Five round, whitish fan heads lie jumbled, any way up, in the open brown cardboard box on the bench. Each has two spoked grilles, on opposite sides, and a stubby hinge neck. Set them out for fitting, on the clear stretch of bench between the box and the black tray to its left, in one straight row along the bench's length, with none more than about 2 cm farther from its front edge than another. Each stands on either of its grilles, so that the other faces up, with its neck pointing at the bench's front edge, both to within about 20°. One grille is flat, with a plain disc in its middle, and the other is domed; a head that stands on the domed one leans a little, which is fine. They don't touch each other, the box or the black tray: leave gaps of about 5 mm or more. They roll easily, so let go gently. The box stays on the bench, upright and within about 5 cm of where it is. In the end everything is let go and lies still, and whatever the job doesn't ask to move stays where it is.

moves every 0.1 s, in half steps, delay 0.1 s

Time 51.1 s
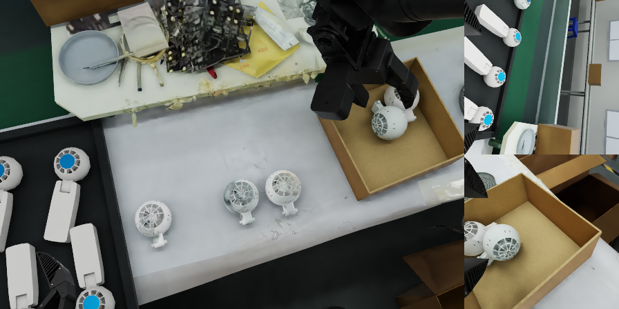C572 R572696339554582480424557530070e586587311 L425672274454530584587498548095e489698170

hold
hold
R503512499
R503524499
R504532498
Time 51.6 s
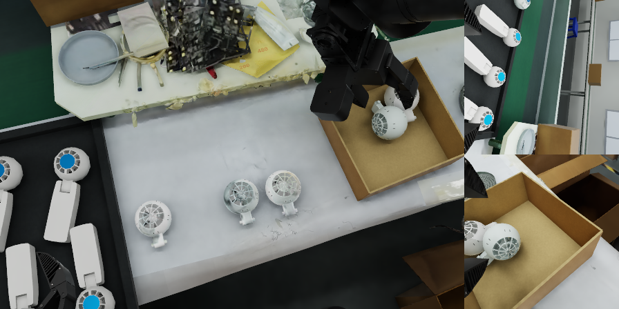C572 R572698338554582480424558530070e585587312 L425672274454530584587498548095e489698170

R504530500
R502520501
R502520501
R501524503
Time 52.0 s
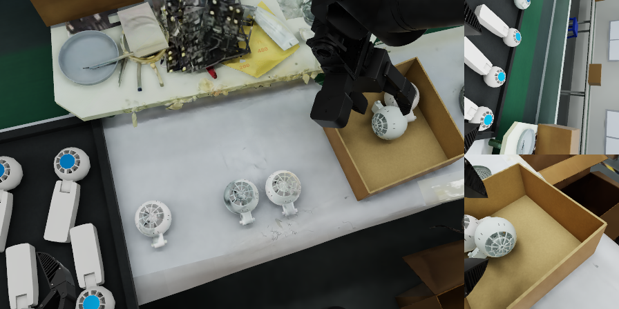C572 R573703338554582480424558530070e584590313 L425672274454530584587498548095e489698170

R504530500
R503530502
R502520501
R505516499
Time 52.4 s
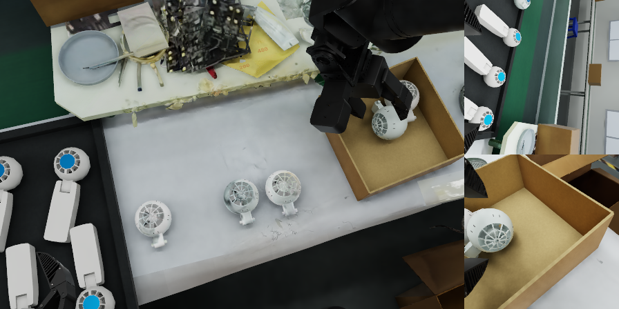C572 R574708338554581480424558530070e583593314 L425672274454530584587498548095e489698170

R511520497
R517524494
R521526491
R520526493
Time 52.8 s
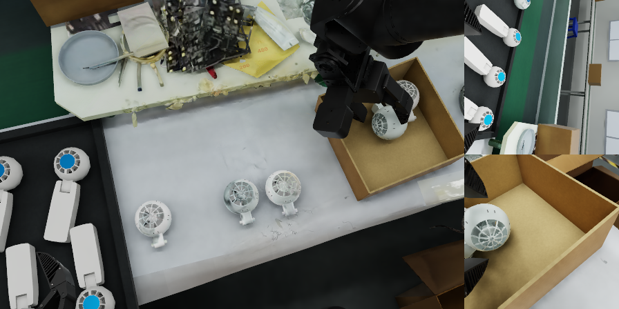C572 R576713337554582481424557530070e583595315 L425672274454530584587498548095e489698170

R520526493
R517522494
R513516494
R512512495
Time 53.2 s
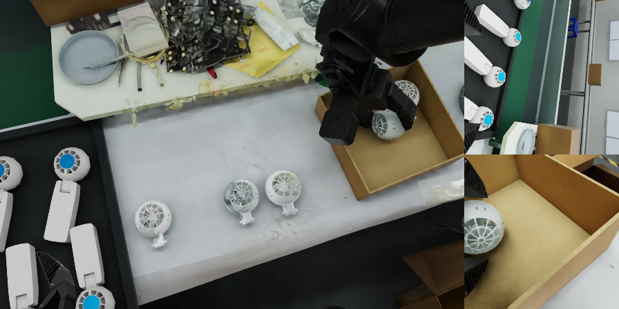C572 R579716336554582480424558530070e584597316 L425672274454530584587498548095e489698170

R508508498500500500478
R505504499500500500478
R503500499500500500483
R502498501500500500487
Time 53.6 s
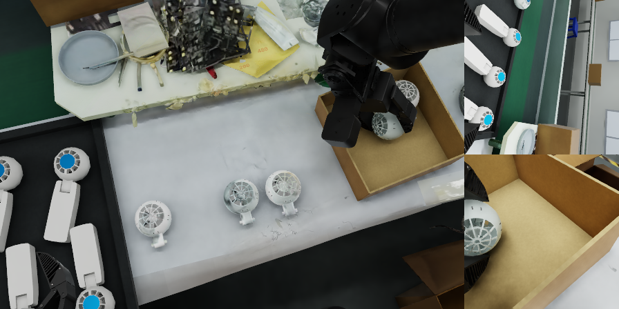C572 R579717336554582481424558530062e584597316 L425672274454530584587498548095e489698170

R498488499500500500487
R495476497500500500487
R490470497
R490470497
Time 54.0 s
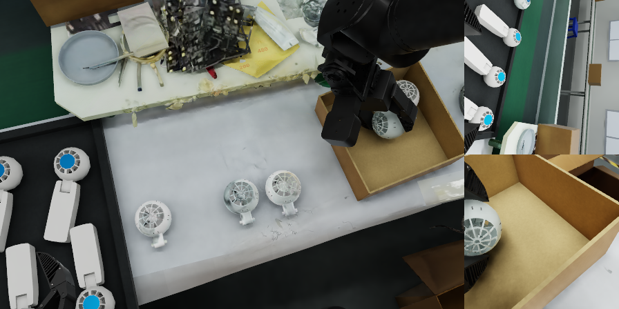C572 R578713336554582481424558530062e584595315 L425672274454530584587498548095e489698170

R490472497
R492472498
R492472498
R492472498
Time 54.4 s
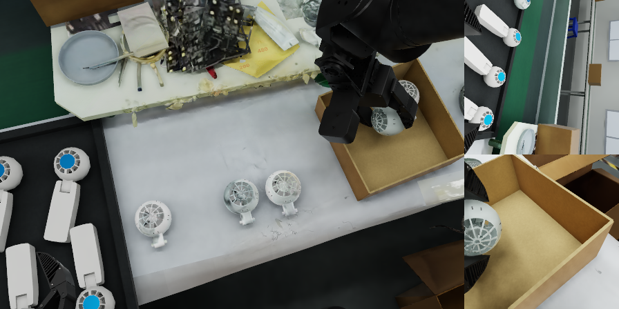C572 R577708335554582481424558530062e585591313 L425672274454530584587498548095e489698170

R490472497
R490470497
R490470497
R490470497
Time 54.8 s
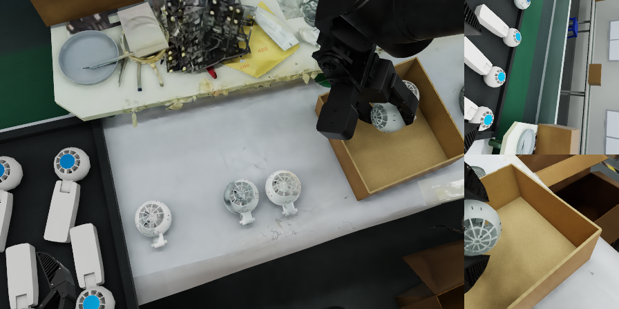C572 R575702335555582481424558530062e585587312 L425672274454530584587498548095e489698170

R490472497
R489472498
R488472497
R488470497
